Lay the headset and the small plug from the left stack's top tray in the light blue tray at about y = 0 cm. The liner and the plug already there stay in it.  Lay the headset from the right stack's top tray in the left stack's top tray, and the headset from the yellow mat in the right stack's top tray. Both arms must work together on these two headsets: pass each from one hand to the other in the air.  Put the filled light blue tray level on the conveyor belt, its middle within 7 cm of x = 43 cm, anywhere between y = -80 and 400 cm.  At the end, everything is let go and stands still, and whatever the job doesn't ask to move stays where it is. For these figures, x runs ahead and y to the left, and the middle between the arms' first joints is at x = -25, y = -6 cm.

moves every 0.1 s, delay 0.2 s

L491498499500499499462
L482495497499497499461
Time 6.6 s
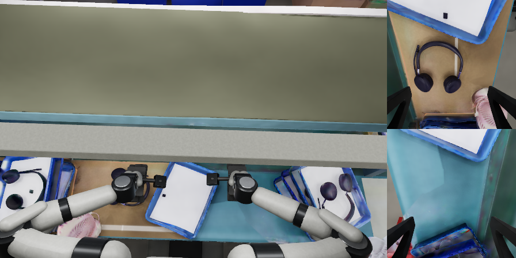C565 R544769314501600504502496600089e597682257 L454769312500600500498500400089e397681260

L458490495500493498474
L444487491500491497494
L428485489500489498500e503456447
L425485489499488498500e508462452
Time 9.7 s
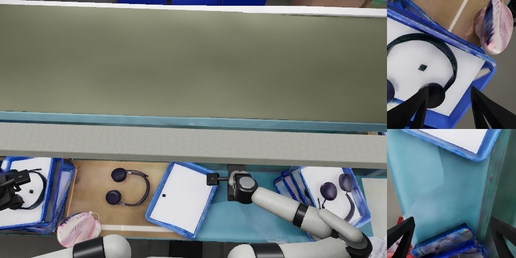C565 R544769314501600504502496600089e597682257 L352757299522598503548492413044e395667240

L496540485504498488500
L499545486502498491500
L505544491500499494500
L509532501502500497500
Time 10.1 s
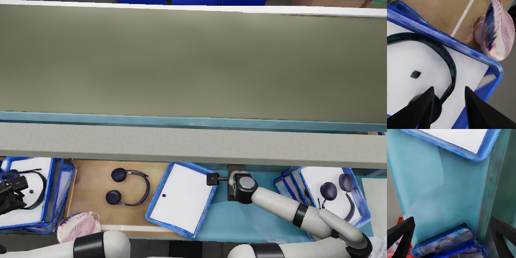C565 R544769314501600504502496600089e597682257 L351771294534594507549489414035e393674245

L506523503
L504515500
L502510499
L500506497
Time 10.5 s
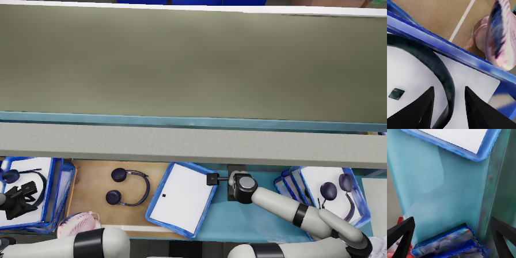C565 R544769314501600504502496600089e597682257 L355780296537592510548490413035e392681249

L499503498
L499502498
L499502498
L499502498
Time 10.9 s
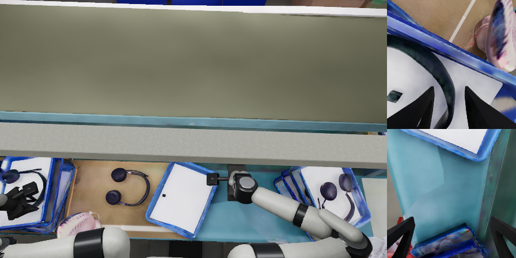C565 R544769314501600504502496600089e597682257 L355781296537592510548490413035e392682249

L498502498
L499501498
hold
L498500499
hold
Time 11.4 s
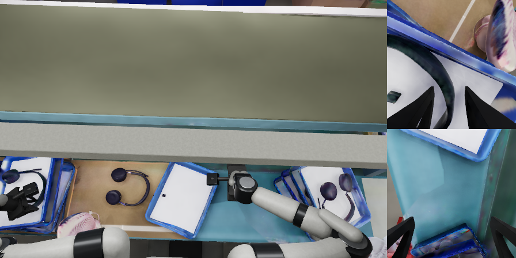C565 R544769314501600504502496600089e597682257 L355781295537593509549490413035e392682249

hold
L499500499499500500465
L499500499499500500465
L500500500500500500479
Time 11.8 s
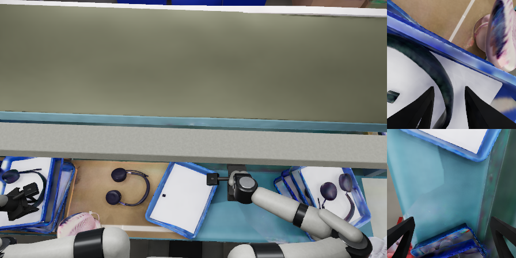C565 R544769314501600504502496600089e597682257 L355781295536593509549489413022e392682249

L501499501500500500492
L501499501500500500492
L500500501500500500492
L500500500
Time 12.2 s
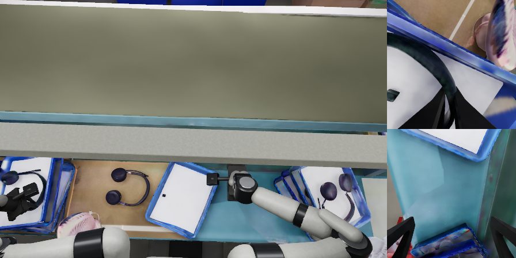C565 R544769314501600504502496600089e597682257 L354782295536593509549489414009e392682249

hold
L496492500
L491485500
L490465503
L489447508
L515446516503499501492
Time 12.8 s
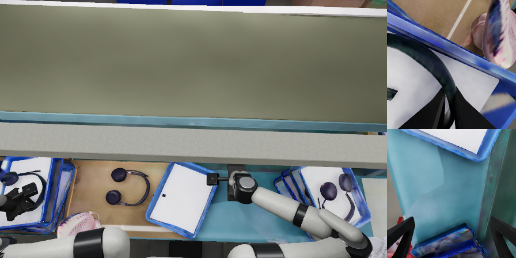C565 R544769314501600504502496600089e597682257 L354778294538592505548486413009e393678247

L542458520503499501492
L560470519
L558472520
L557475516503502503492
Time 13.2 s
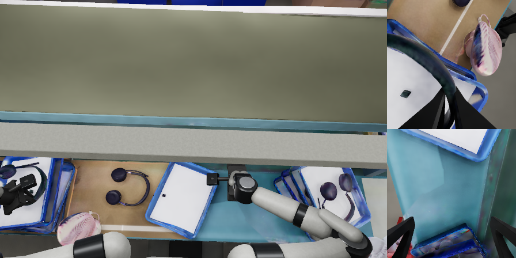C565 R544769314501600504502496600089e597682257 L369763300538592506548486413009e395666238

L557480512503503503492
L562493508503505502492
L562501505503507503492
L561511500503509504492
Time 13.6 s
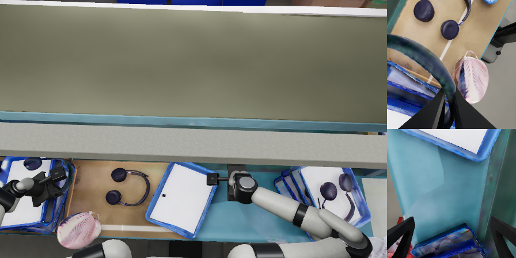C565 R544769314501600504502496600089e597682257 L394757304537593506544489411009e398659230

L560517498504511504492
L559523496503512503492
L561526495503513503492
L562528495503513503492
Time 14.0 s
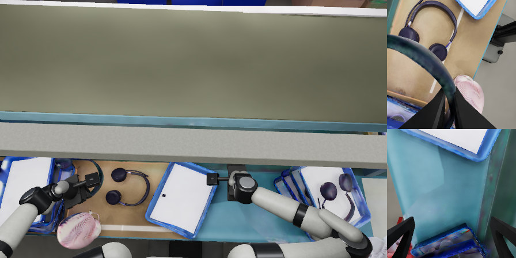C565 R544769314501600504502496600089e597682257 L417763301532595504531493405009e398660230

L563529492502513502492
L562529493502513502492
L563529493503514502492
L565529492503514502492
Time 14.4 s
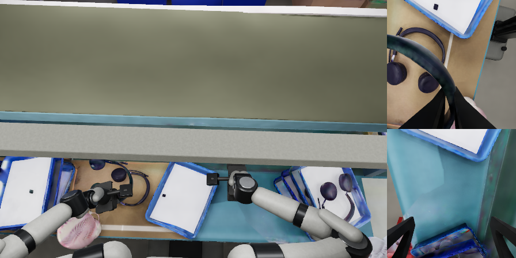C565 R544769314501600504502496600089e597682257 L441775298528596502514498401009e396669240

L567529491502514502492
L567528492502514502492e513545558
L568528492503514501492e522546560
L566526495503514502492
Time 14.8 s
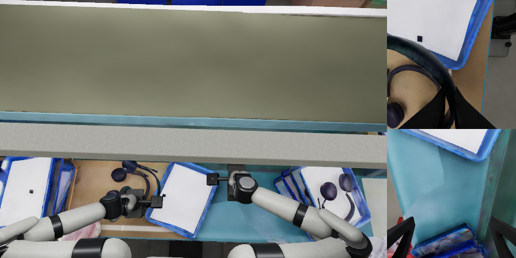C565 R544769314501600504502496600089e597682257 L465787293524597499496500400009e398685258

L567524500505514502492
L559528493502512501492
L550530492502510500492
L527525495501505500492
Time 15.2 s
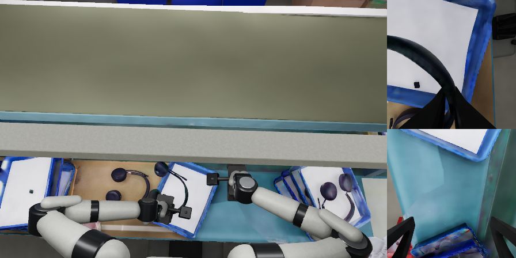C565 R544769314501600504502496600089e597682257 L489798291520598499479503402009e409703276

L510519498
L501510500
L501504502
L504499500
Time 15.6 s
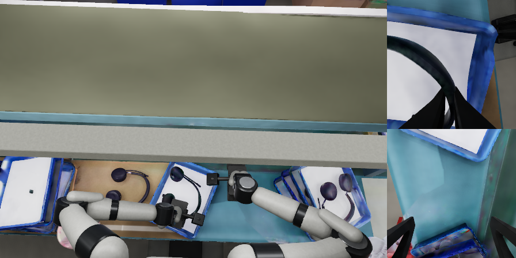C565 R544769314501600504502496600089e597682257 L494806290518598498475503403009e416712281

L503499501
L503499501
L503499501
L502499501
L502500500
hold
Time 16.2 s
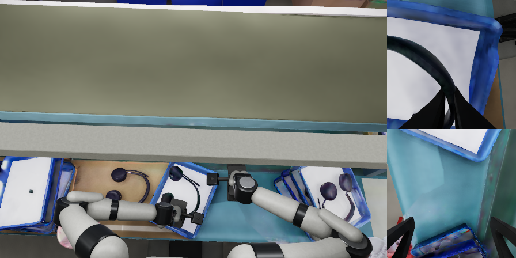C565 R544769314501600504502496600089e597682257 L494806290518598499475503403009e416712281

hold
hold
hold
L502506501500503500492
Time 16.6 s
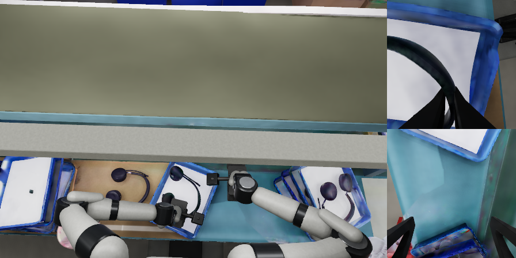C565 R544769314501600504502496600089e597682257 L494806290519598499475504403009e417713281

L503512503500505501492
L502522503500504502492
L502528502499503501492
L502527499
L500522497
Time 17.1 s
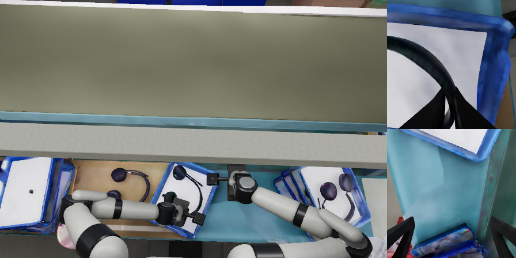C565 R544769314501600504502496600089e597682257 L496814292518598500470505405009e419715282

L500514497
L500509498
L499504499
L499502500
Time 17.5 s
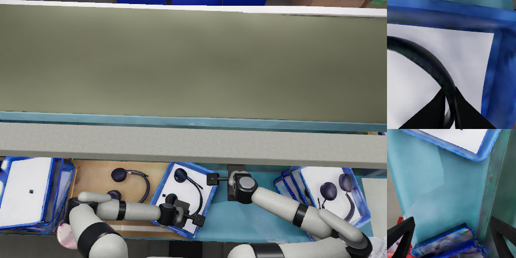C565 R544769314501600504502496600089e597682257 L496820291518598498469504405009e421719282

hold
hold
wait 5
R508498498500501500460 L500500500500500500523
R516496496501501501460 L500500500500500500523
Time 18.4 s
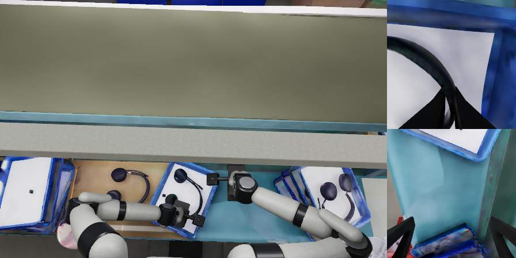C565 R544769314501600504502496600089e597681255 L496820291518598498469504405009e421720282

R536492490502504502474 L500500500500500500519
R551488487503506503494
R564487483503508502500e497456443 L498491500
R566487483503507502500 L496482500
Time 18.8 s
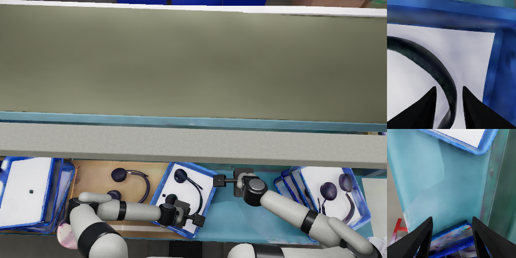C565 R555766311497600506505494600048e598674245 L496820291518598498469504405030e421719282

R567485486504507502500 L488462503
R567486488505508502500 L474449508
R566490483504508503500 L459447514
R565492483504507503500 L448452519501499503500
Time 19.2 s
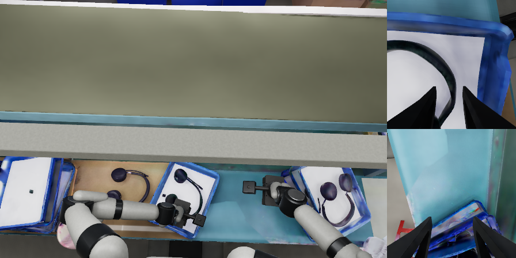C565 R579762304493599510513490599048e595661227 L495807291521598497468504405030e416709280

R565495482503508503500 L441456521500499503500
R564498481503508504500 L443455522
R562501481503507504500 L443456521
R562502482503507503500 L441457520501498502500
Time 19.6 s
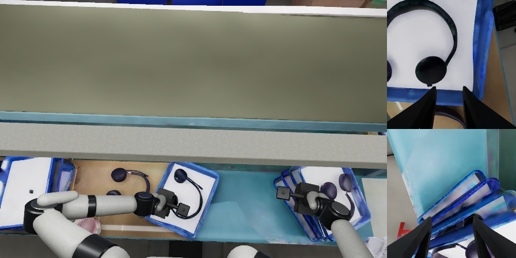C565 R604759297490598517522486596048e592657220 L476788299519598497467504406030e405687271

R561505482503507503500 L438460518501497502500
R561506484503506504500 L436463518502497502500
R552508488503505504500 L431470515501496503500
R544510490503504504500 L429475512501496503500
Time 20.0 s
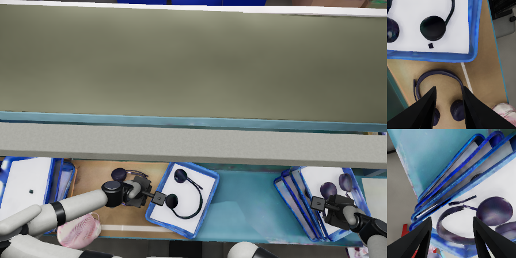C565 R630760288487597522532483593048e593658223 L454773305519598496467503406030e400670254

R528509494502503503500 L428481508501496503500
R518507497 L428485505501495503500
R505503502 L427491502500495504500
R501501504 L428495500500495504500
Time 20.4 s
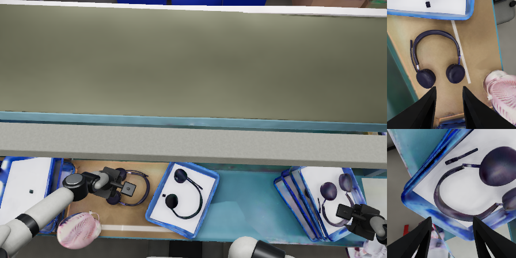C565 R644763284486596524537482591048e596663230 L427766309516599498471503404030e398664241

R499500502 L429498498499495503500
R499500502 L429500495498495503500
R499500502 L429500496499495503500
R499500502 L430500496499496503500
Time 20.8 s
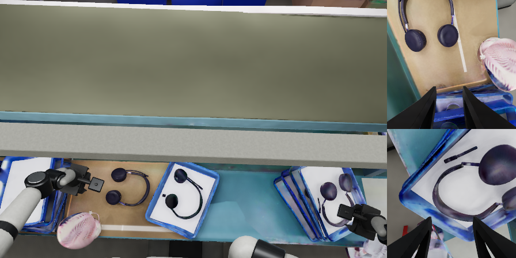C565 R644763284485596525537482591048e597664231 L399763311511599499476502403030e398664239

L430501496499496503500
L431501497499495503500
L435502498499496503500
L435503497498496503500
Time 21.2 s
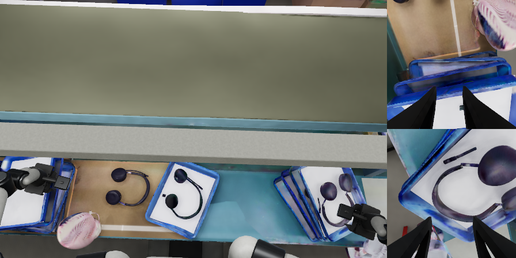C565 R644763285485596525537482591048e597664231 L369762311507600500483501402030e396667244

L444507496498497502500
L454512496498498501500
L478520496
L496524498
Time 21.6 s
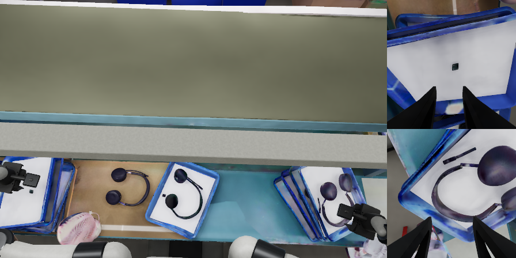C565 R644763285485596525537482591048e597664231 L345761311502600500487500401030e395675254

L504516500
L501504502
hold
L498498500
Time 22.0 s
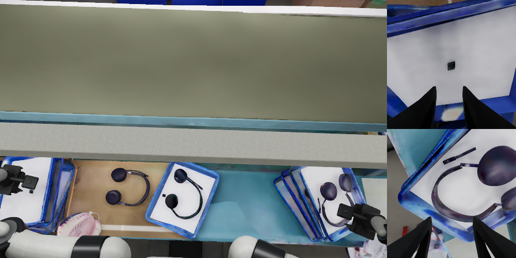C565 R644763285485596525537482591048e597664231 L345768311504600497486498401030e395682260

L498498501
L498498501
hold
hold
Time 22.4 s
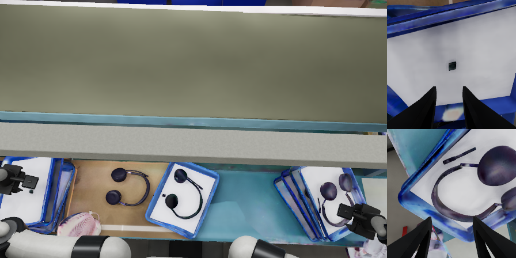C565 R644763285485596525537482591048e597664231 L344768311504600498486498401030e395682260

L498508499501499501506
L497517498501499501506
L497531495
L498541494
L504541498
L507536498
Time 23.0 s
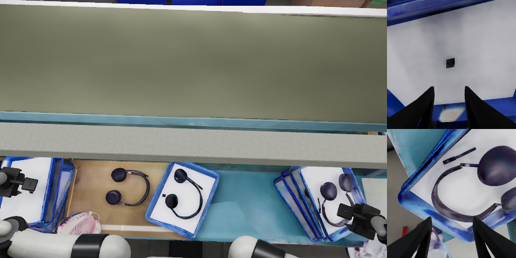C565 R644763285485596525537482591048e597664231 L341776310501600500489500401035e395686262

L505523498
L504515498
L502508499
L502504500
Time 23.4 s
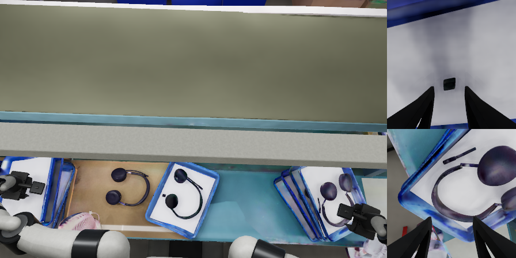C565 R644763285485596525537482591048e597664231 L342785309502600499488499401035e396693265

L503503500
L503503500
L502502500
L502502500
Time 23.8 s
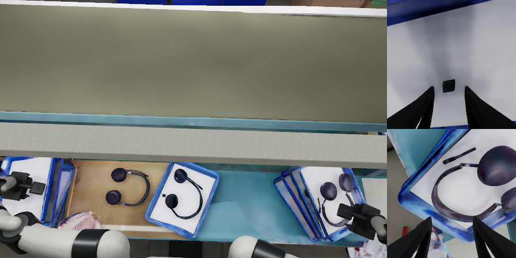C565 R644763285485596525537482591048e597664231 L342786310502600499488500401035e396694265

L503503499
L501502499
hold
hold
hold
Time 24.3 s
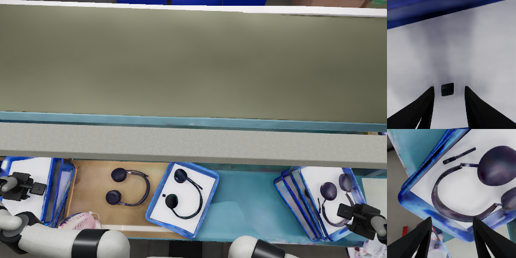C565 R644763285485596525537482591048e597664231 L343786310502600499488500401035e396694265

hold
L500500499499500500472
L500500499499500500472
L500500500500500500483
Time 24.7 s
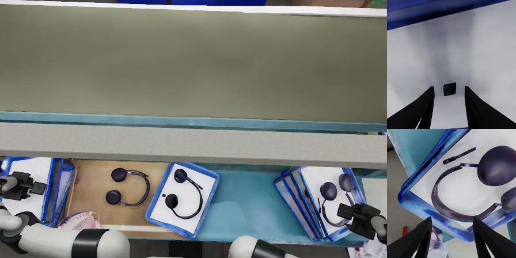C565 R644763285485596525537482591048e597664231 L343786310503600499488499401024e396694265

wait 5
L498491500
L496482501
L498465502
L499450505501500502490
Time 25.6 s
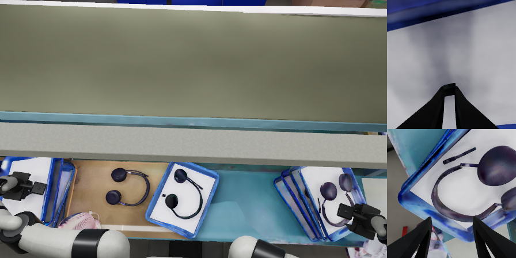C565 R644763285485596525537482591048e597664231 L343785309503600498487498401012e396691263

L514453507502501504490
L527462508503501505490
L544468507504502504490
L552467509505502505490
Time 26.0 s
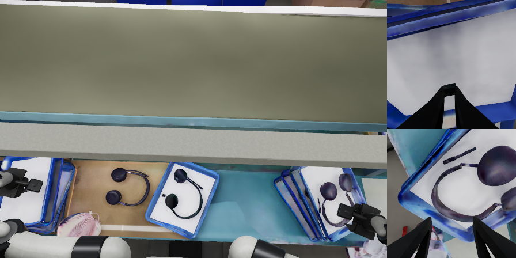C565 R644763285485596525537482591048e597664231 L349771308500600496485496401012e396678255

L560468509504503505490
L559469506504503506490
L563478505503503505490
L565485504502502505490
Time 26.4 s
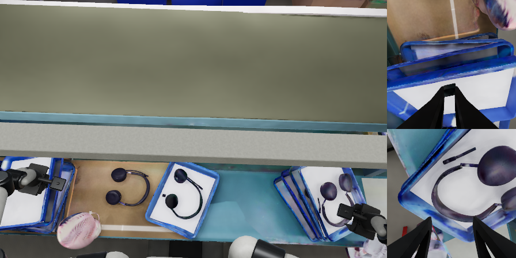C565 R644763285485596525537482591048e597664231 L374761311494600501480500402012e397664240

L566496505502502504490
L567503505502502503490
L565513504501501503490
L567519504501502502490
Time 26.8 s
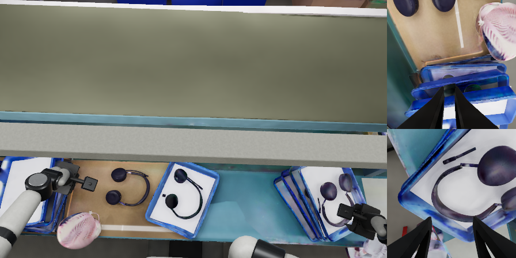C565 R644763285485596525537482591048e597664231 L400760311488599503479501402012e399662236

L568523505501503501490
L567525504501502501490
L568528502500502501490
L570529501499503501490
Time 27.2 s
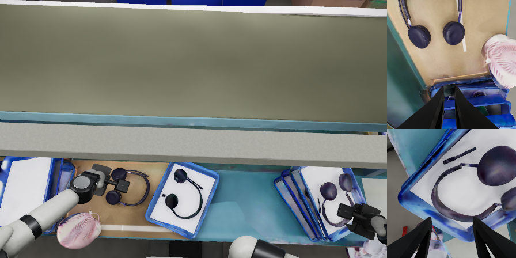C565 R644763285485596525537482591048e597664231 L425768313485599505478502403012e400666247

L570529501
L572529501500503500490
L572527502
L571527502500502500490
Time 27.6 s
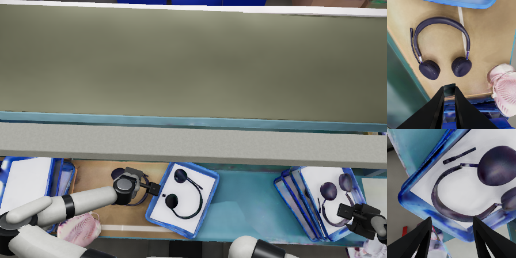C565 R644763285485596525537482591048e597664231 L451779313483598506476501403012e406678269

L570528502500502501490
L571528501
L573527501500502500490
L572525501500502501490
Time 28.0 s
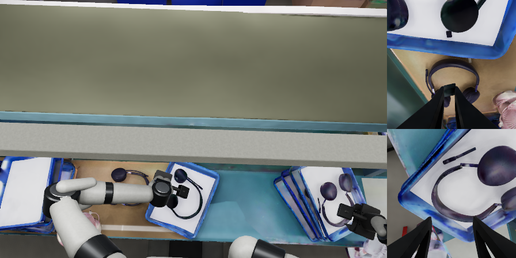C565 R644763285485596525537482591048e597664231 L477790314481598507474501403012e423696288

L559528500
L548531499
L523527497
L509521498
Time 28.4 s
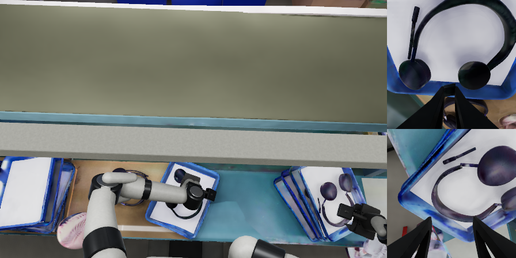C565 R644763285485596525537482591048e597664231 L500801315480598507472501404012e442709295

L502510500
L499505501
hold
hold
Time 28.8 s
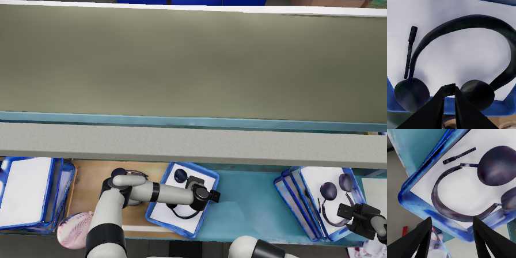C565 R644763285485596525537482591048e597664231 L501807315480598506473501404012e446715295

R499507497501501499487 L500507500
R497514494501501498487 L500513499
R493530485500502496493 L499524498
R491542479499503495500 L499530498
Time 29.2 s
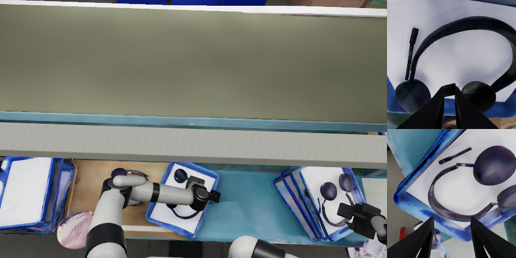C565 R644764286487595528538478590035e597665231 L502809315480598507473501404012e447717294

R491544485498502496500 L500528497
R493541495499501498500 L501522497
R494533502 L502514499
R496527502 L501509500
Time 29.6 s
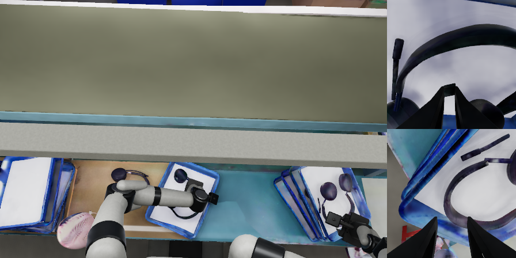C565 R641780281493595529540476588035e598668233 L501819314480598506473501404012e448722292

R500517500 L501504501
R501512499
R501506499
R502502499
